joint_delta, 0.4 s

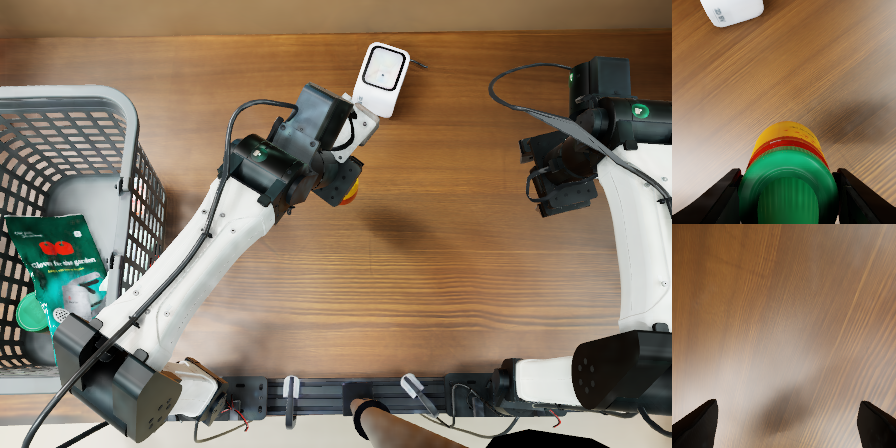R joints -5 91 88 -78 0 72, 311 -277 220, 17 -2 -99, -96 -24 -16, 74. L joints -33 91 84 -51 2 6, 338 26 236, 42 -32 -85, -64 -77 -3, 40. Camera 27 34 908, 31 0 -95, -1 -100 0

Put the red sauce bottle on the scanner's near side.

R500501500500500500499 L474575523521541599489
